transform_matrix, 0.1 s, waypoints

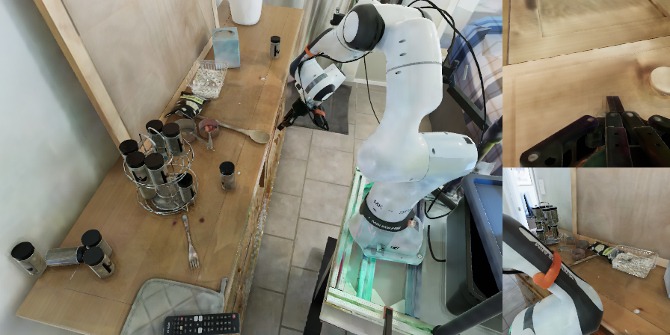R 426 -425 124, 53 26 -80, -13 96 23, 0. Camera 169 579 1074, 24 -60 -77, -93 -37 0
matrix: -0.836 -0.129 0.534 0.426 0.020 0.965 0.263 -0.425 -0.549 0.231 -0.803 0.124; gripper: 0.000

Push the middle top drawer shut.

matrix: -0.801 -0.143 0.581 0.453 0.030 0.960 0.278 -0.420 -0.598 0.240 -0.765 0.119
